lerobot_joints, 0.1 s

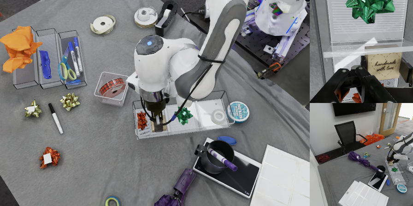R joints -1 41 0 -111 27 154 9, 624 6 21, 7 19 -98, 57 79 20, 54. Camera 863 257 863, -30 -34 -89, -75 66 0
{"j1.pos": -0.6, "j2.pos": 40.6, "j3.pos": -0.5, "j4.pos": -111.1, "j5.pos": 27.2, "j6.pos": 154.2, "j7.pos": 8.9, "grip.pos": 61}

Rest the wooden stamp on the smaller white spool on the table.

{"j1.pos": -0.1, "j2.pos": 36.7, "j3.pos": -1.5, "j4.pos": -112.7, "j5.pos": 26.3, "j6.pos": 151.8, "j7.pos": 9.9, "grip.pos": 16}
